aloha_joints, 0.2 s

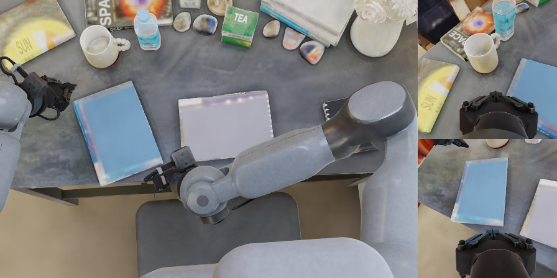R joints 7 74 -83 110 124 4 57, 312 146 66, 29 38 -88, 43 -87 -24, 0. L joints 36 -34 6 -80 -14 32 42, 540 347 62, 43 -31 -85, -73 -67 -13, 0. Camera 117 36 1325, 20 -1 -98, -7 -100 0
[0.624, -0.597, 0.104, -1.396, -0.248, 0.562, 0.731, 0.00, 0.123, 1.288, -1.455, 1.924, 2.172, 0.071, 0.994, 0.00]

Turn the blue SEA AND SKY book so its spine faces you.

[0.608, -0.599, 0.120, -1.388, -0.237, 0.563, 0.739, 0.00, 0.113, 1.307, -1.457, 1.910, 2.167, 0.075, 0.996, 0.00]
